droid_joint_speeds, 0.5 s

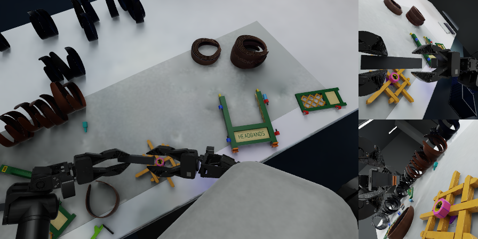R joints 19 -23 24 -114 -152 11 -22, 343 46 145, 54 81 -21, -75 36 -56, 44. L joints -25 37 -32 -62 10 -54 -76, 383 116 132, -12 -90 -41, -77 35 -54, 26. Camera 165 21 872, 34 -17 -93, -44 -90 0

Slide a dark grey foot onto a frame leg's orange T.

[0.00, 0.00, 0.00, -0.02, 0.00, -0.03, -0.01, 1.00, 0.00, 0.00, 0.00, 0.00, 0.00, 0.00, 0.00, 1.00]
